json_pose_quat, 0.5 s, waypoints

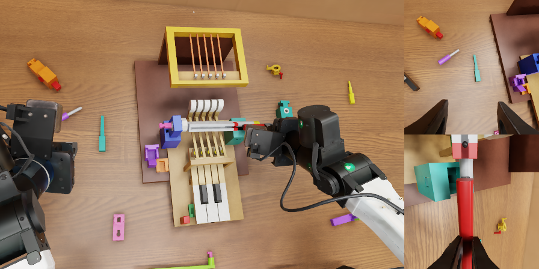R 360 -131 142, 58 15 -80, 81 -2 58, 11. L 293 298 253, 60 -20 -77, -14 -98 15, 44. Camera 140 206 860, 27 -23 -93, -6 -97 23
{"right": {"position": [0.360, -0.131, 0.142], "rotation": [0.163, 0.662, 0.681, 0.268], "gripper": 0.011}, "left": {"position": [0.293, 0.298, 0.253], "rotation": [0.093, 0.941, -0.042, 0.322], "gripper": 0.044}}

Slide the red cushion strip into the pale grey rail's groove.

{"right": {"position": [0.358, -0.123, 0.144], "rotation": [0.171, 0.660, 0.678, 0.275], "gripper": 0.000}, "left": {"position": [0.293, 0.298, 0.254], "rotation": [0.096, 0.942, -0.040, 0.319]}}
